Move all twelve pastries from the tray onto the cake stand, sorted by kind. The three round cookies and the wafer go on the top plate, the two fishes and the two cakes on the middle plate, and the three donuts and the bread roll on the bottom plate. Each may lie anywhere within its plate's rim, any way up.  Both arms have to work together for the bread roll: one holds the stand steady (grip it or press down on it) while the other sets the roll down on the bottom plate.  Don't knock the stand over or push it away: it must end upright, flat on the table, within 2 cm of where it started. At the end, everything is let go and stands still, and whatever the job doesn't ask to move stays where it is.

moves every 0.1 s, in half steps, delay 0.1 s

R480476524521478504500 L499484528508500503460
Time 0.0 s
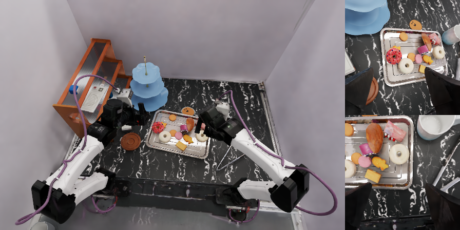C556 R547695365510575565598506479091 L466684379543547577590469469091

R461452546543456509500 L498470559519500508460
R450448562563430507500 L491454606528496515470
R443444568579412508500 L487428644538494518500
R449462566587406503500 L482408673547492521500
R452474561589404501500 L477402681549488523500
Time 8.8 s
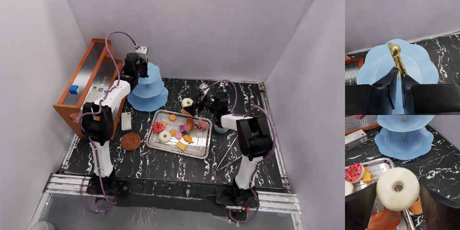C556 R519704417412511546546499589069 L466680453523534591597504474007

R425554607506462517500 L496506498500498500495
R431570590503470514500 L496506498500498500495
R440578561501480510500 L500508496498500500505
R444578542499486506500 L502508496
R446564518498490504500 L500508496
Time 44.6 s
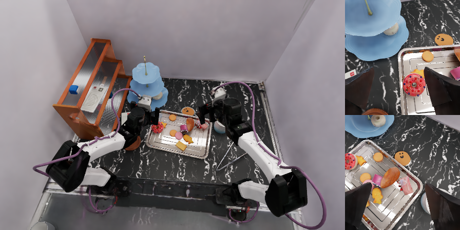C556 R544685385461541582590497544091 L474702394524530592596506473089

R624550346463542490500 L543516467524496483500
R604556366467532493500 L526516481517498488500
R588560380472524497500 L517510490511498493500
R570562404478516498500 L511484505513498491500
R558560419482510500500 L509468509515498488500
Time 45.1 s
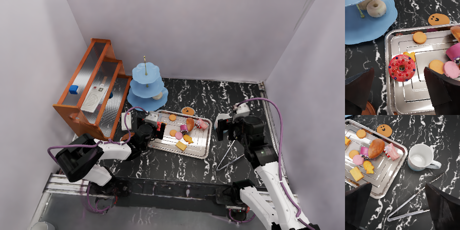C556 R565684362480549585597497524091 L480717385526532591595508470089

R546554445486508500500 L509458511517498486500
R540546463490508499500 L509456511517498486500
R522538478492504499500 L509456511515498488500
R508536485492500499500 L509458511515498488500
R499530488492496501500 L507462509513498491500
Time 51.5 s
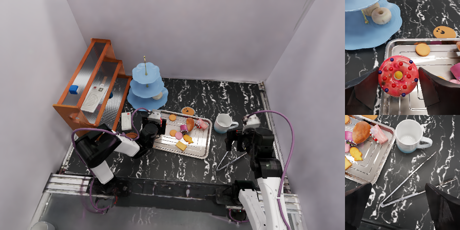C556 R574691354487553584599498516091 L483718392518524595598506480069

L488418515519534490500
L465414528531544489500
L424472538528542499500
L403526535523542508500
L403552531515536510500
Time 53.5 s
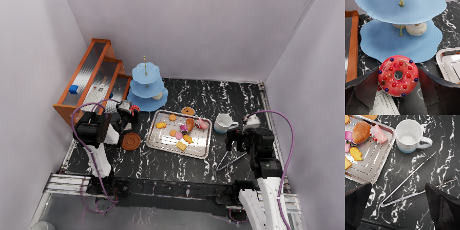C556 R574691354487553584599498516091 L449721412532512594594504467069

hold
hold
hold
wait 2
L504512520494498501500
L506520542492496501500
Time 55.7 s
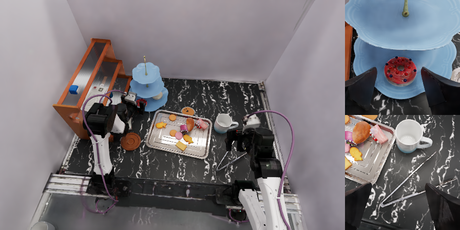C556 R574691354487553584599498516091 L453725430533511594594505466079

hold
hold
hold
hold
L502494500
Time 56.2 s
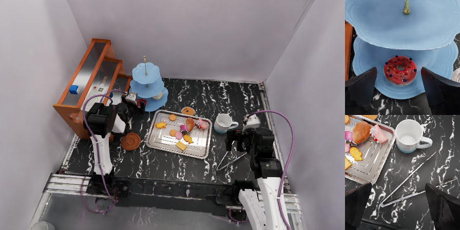C556 R574691354487553584599498516091 L453726430531513594595505468079

L502494500
L502494500
L502494500
L500494500
L502494500
L500494500
L500494500
L499472494504502498500
L499452488506502497500
L494446464502502498500
L490460441494502501500
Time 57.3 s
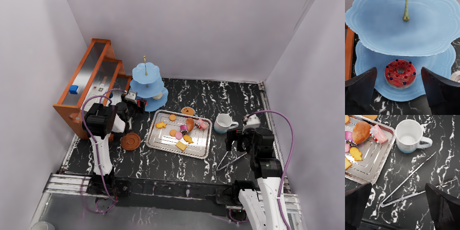C556 R574691354487553584599498516091 L453718430532508595595505468079

L500500387476514505500
L514532350460524506500
L551542318449552512495
L584540304443574514495
L596534329450592519490
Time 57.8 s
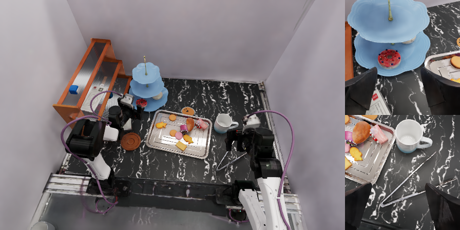C556 R574691354487553584599498516091 L457709408545518587589503454075

L600544346454602523490
L584574386454600525490
L574574418458596525490
L565564447470586521490
L558558460478576520490
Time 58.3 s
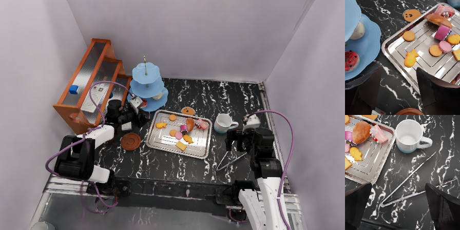C556 R574691354487553584599498516091 L472709395578538550553503415058

L553554472488562515491
L553550484493552513494
L543552487493536507500
L537552488492524503500
L522542482490516499500
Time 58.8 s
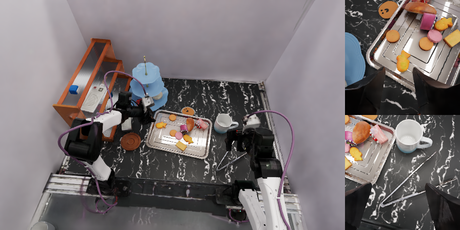C556 R574691354487553584599498516091 L481715396584546529530506405050

L514530484492512499500
L509522487494510497500
L507518487494510497500
L507520487494508497500
L507520487494508497500
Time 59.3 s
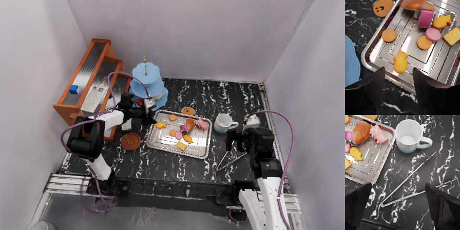C556 R574691354487553584599498516091 L482717395584547527528505404050

L507518489494508497500
L505510491496506498500
L503504494
hold
hold
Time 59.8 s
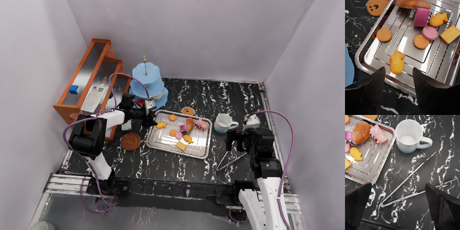C556 R574691354487553584599498516091 L483719394586546523524503403050

hold
L507512513506500499509
L517526528514500497509
L521550530512500497507
L523568526508498497500
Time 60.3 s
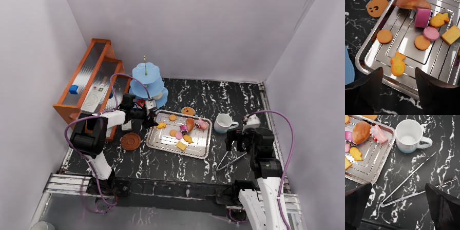C556 R574691354487553584599498516091 L485722396586545523523505403058

L515568512502498500500
L510564501498496500500
L506552495496496502500
L501544494494494503500
L499538492494494503500
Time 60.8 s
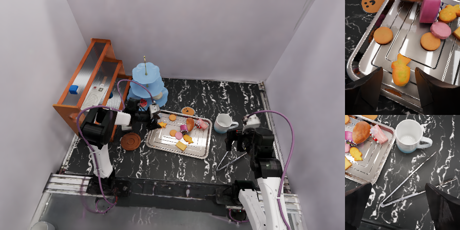C556 R574691354487553584599498516091 L489732398587544521521505402058

L495538490492494503500
L493532489492494505500
L493528489492494505500
L493520491494494503495
L491520491494494503495
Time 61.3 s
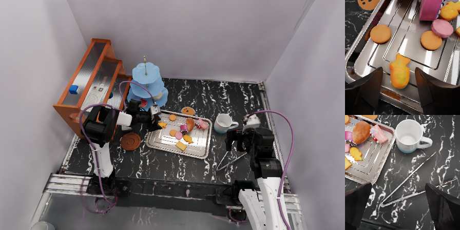C556 R574691354487553584599498516091 L489734397587544520520505402057

L491520491494492503490
L491520491494492503490
L491518493494494505490
L494512501496494504490
L496506504498496502490
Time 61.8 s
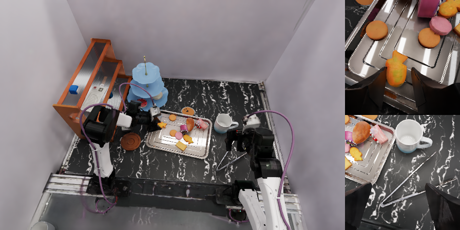C556 R574691354487553584599498516091 L489736396587545521522503402042

L498504502500498502490
L498502500500498502490
L498502500500500502490
L498502500500500502495
L500502498500500500495
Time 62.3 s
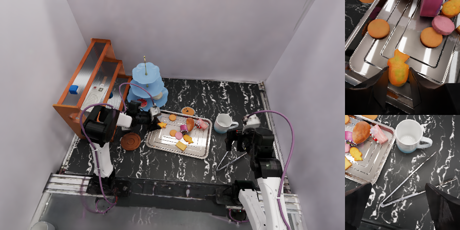C556 R574691354487553584599498516091 L488736396586546522523502403036

L497486492496500502495
L495468487492500503505
L494446485492500503500
L497424486492500503500
L502412504502502498500
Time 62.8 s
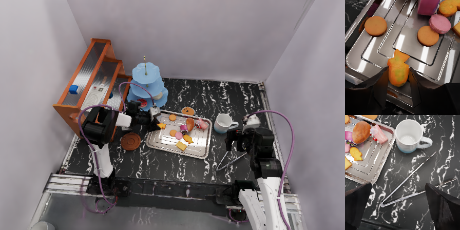C556 R574691354487553584599498516091 L487734394585549520524498403036

L508410521512502495500
L510432521512502495500
L507452513508502495500
L505460510506502497500
L507460509508502495500
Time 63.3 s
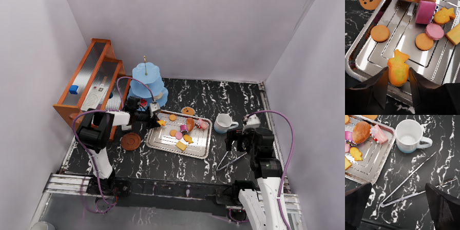C556 R574691354487553584599498516091 L487728395585549521524499403036

L507458511508502495500
L507456513510502495500
L507460513508502495500
L507470507506502495500
L504488500
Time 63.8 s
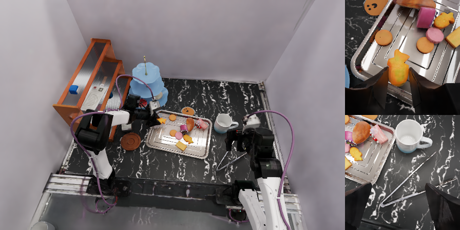C556 R574691354487553584599498516091 L488724397585547523524503403036

L501502494
L501504492
L501504494
L501504494
L502504496
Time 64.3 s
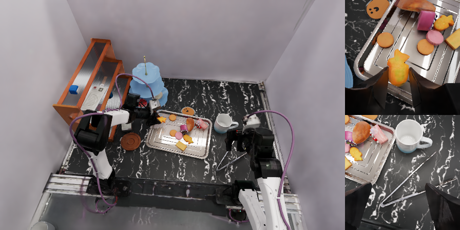C556 R574691354487553584599498516091 L488723397586546523524503403036

L502504496
L500504498
L500506498
L500506498
L498506498
L492468517500478502500
L484432534502456502500
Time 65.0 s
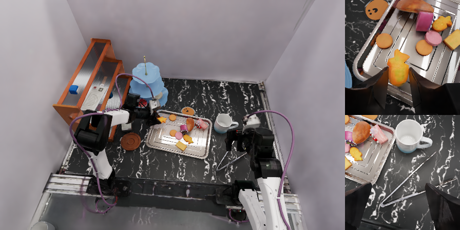C556 R574691354487553584599498516091 L488722397586546522524502403036

L474400553506422499500
L467380566512394495500
L458396563512378495500
L450420560507370493500
L441440553506368495500
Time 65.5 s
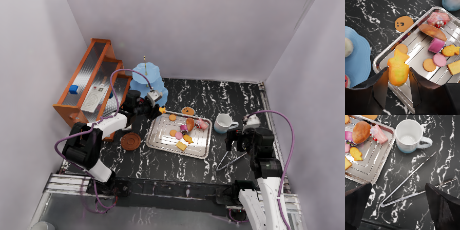C556 R574691354487553584599498516091 L487703402567543560565504424036

L435450547508366495500
L434468543508366501500
L434476541511368505500
L438470543515370508500
L440478537515372510500
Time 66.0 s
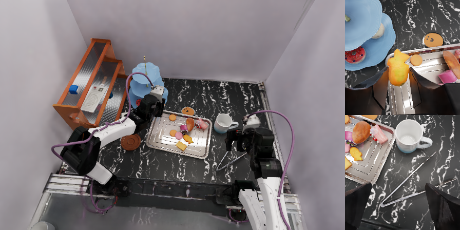C556 R574691354487553584599498516091 L486699404524543587596505472036

L441486530516380514500
L446488524518386516500
L450494525516402516500
L456498525516416514500
L461500528513434513500
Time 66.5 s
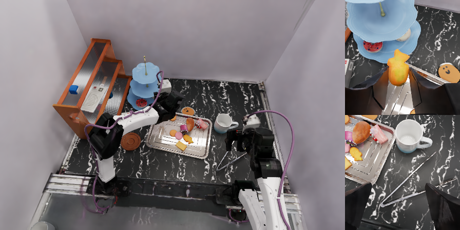C556 R574691354487553584599498516091 L487699411472541587596507528036

L465498534515448510500
L468496536515462510500
L464496540515472510500
L463490530513478511500
L460484522511482513500
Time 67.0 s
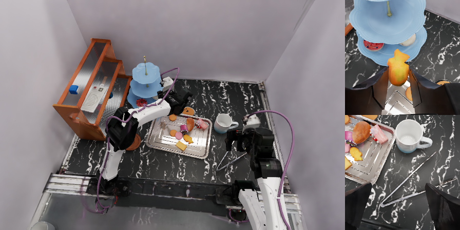C556 R574691354487553584599498516091 L488703417456540580588505546036

L467478516513484513500
L471478511511486513500
L473478509511486513500
L473478509511486513500
L473480509511486513500
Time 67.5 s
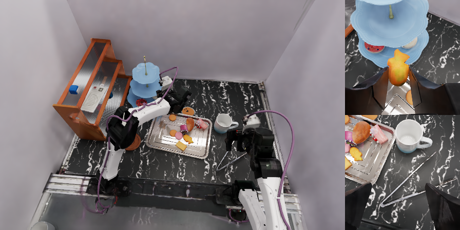C556 R574691354487553584599498516091 L487702418454539580588504548036

L474486505507488511500
L478492502505490510500
L486492500503494508500
L494494499
hold
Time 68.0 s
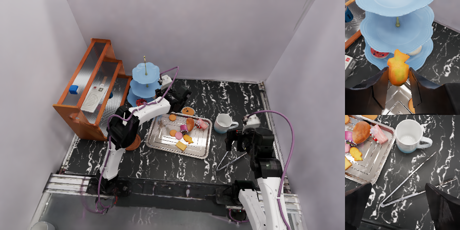C556 R574691354487553584599498516091 L484700419448533579585506553036

hold
hold
L504504498
L504504500
L504504500
L504504500
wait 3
L499500526502504496500
L495496551505508493500
L483502568503508494500
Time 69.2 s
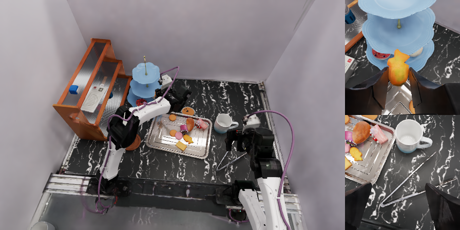C556 R574691354487553584599498516091 L484699421448532579584506553036

L470512576502506496500
L468528562
L475536549494506503500
L487536532494506501500
L492534523494506501500
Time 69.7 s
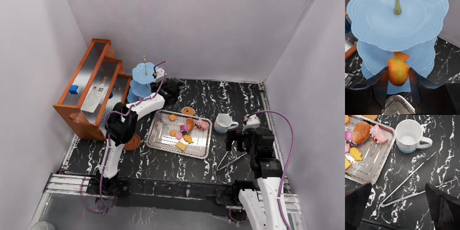C556 R574691354487553584599498516091 L477700432447531579583504555036

L494530515494506501500
L493528509494506501500
L496524504496504500514
L498524502496504500514
L500522502496506500512
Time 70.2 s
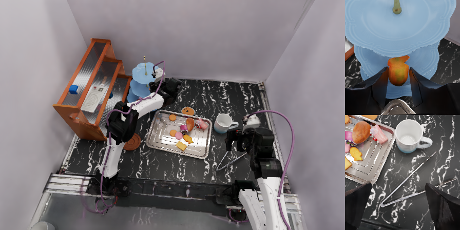C556 R574691354487553584599498516091 L475702434446531578583505555043

L500520500496506500500
L500520500494506501500
L500518500494504499500
L500514500496504498500
L500510500
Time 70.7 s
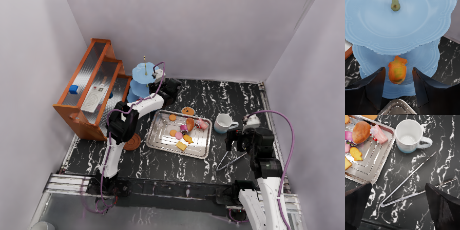C556 R574691354487553584599498516091 L475704434447532579584506554049

L500510500
hold
hold
hold
hold
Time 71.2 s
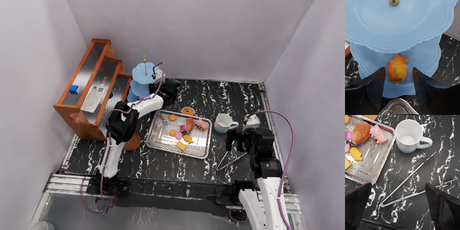C556 R574691354487553584599498516091 L476705434448533579585506553049

hold
L497476486
L495454474502496500500
L503446451500494500500
L511438432500492502500
L551414414508502495500
L590394404517512488500
L626374400522544482513
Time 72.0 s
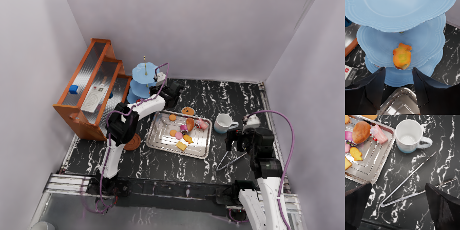C556 R574691354487553584599498516091 L479705426449537578585511551049

L642364400526568479513
L626382404522590484509
L622400415521604486500
L609434426515610492500
L601458429514614497500
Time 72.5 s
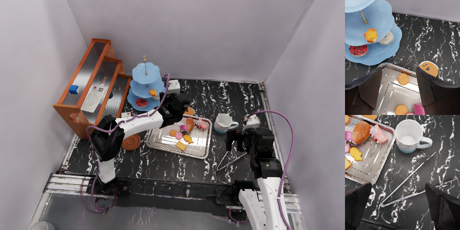C556 R574691354487553584599498516091 L501691406491534594600502509061

L593474432514618499500
L585482431514620497500
L573484434513620495500
L566486437515618492500
L560508439512616495500
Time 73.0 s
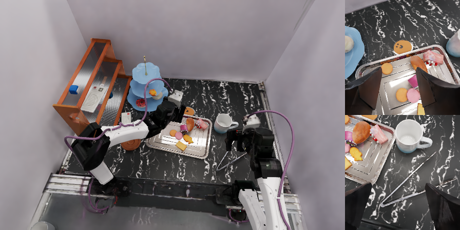C556 R574691354487553584599498516091 L511697395553536577582503442061

L555532436508616497500
L548536443506610495500
L538546446504604496500
L531546452504592496500
L530534461505582493500
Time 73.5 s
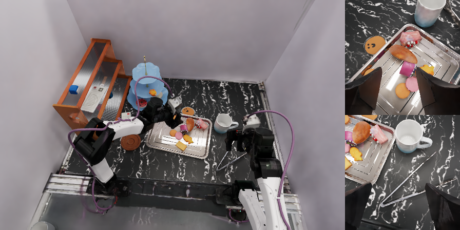C556 R574691354487553584599498516091 L514708391583539540543502410061

L533518472509566491500
L535506486511554491500
L529504493507538491500
L526508497503524494500
L518500498502516496500
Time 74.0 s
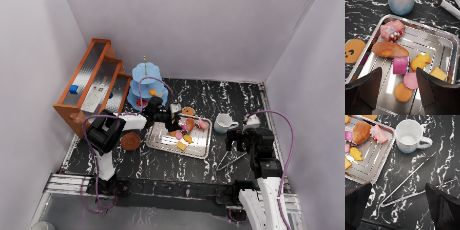C556 R574691354487553584599498516091 L517718388591539514514502401061

L516488498503512494500
L516472500505510493500
L516470502505508491500
L516470502505508491500
L516470502503508492500
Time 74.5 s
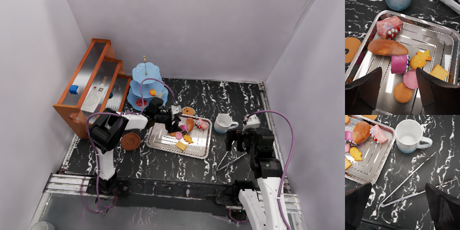C556 R574691354487553584599498516091 L518721388591540511512501401061

L514474500503506494500
L510482499502504496500
L504494496
L502498496
hold
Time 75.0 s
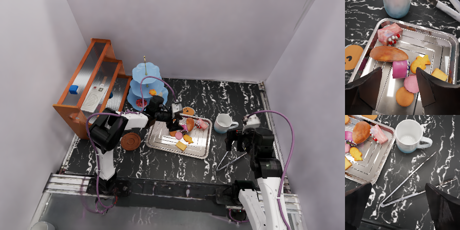C556 R574691354487553584599498516091 L519718388592537509509502400061

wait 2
L510510503504504498500
L521524504510508495500
L526544503508508495500
L530562499506508497500
L526560495504506500500
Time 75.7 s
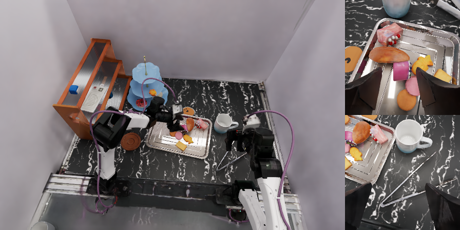C556 R574691354487553584599498516091 L521723389593536507507503400061

L522548496504506500500
L516534498
L512528499504502500500
L512524497502502500500
L510524495
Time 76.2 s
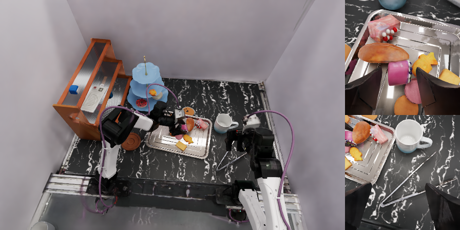C556 R574691354487553584599498516091 L524731388593537505505502400061

L508518497500502500495
L506514497500500500495
L504510498500500500490
L504506498502500500490
L504508498500500500490
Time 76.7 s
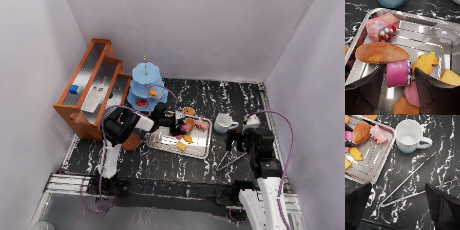C556 R574691354487553584599498516091 L524732388593537505504502400053

L504508498500500500490
L504510498500500502490
L502508496500500502490
L500504498500500502490
L498502502500500500490
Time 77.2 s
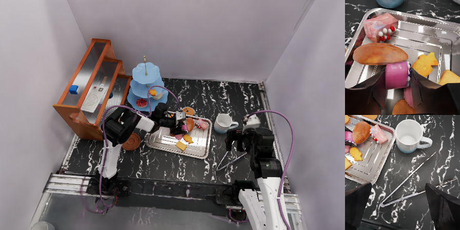C556 R574691354487553584599498516091 L525733387593536504504503400036

L498502502500498500490
L498502502500498500490
L498502502500498500490
L498502502500500502495
L498502502500500502495
